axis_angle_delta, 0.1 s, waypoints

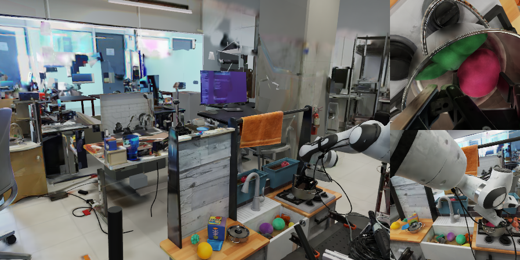R 697 -391 164, 25 14 -96, 54 80 26, 53. Camera -146 912 860, 80 -55 -23, -57 -82 0

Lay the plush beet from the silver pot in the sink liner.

position: -0.1 -0.3 -0.3; rotation: -0.78 0.18 0.60 0.5; gripper: 5.3
